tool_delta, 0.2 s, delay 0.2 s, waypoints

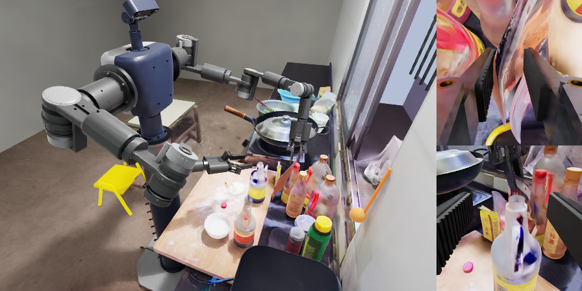R 127 649 827, 92 17 35, 36 1 -93, 61. L 366 709 899, -8 94 -33, -90 7 42, 24. Camera 920, 0 56 83, 100 0 0

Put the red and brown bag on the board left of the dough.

R500499500500499499501 L505499484500499498476
